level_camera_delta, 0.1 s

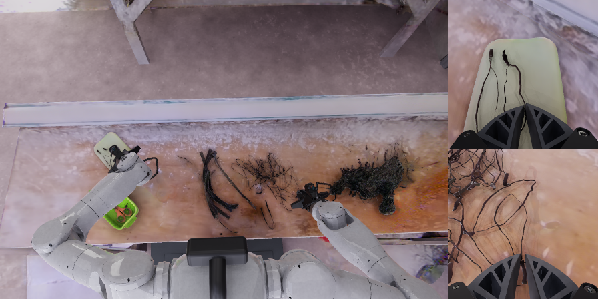R 320 1252 260, -19 82 54, 94 0 33, 6. L -412 1234 408, -48 76 44, 68 0 74, 12. Camera 1271, 1 94 33, 100 -1 0

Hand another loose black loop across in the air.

R500500500500500500494 L499500498500500500499
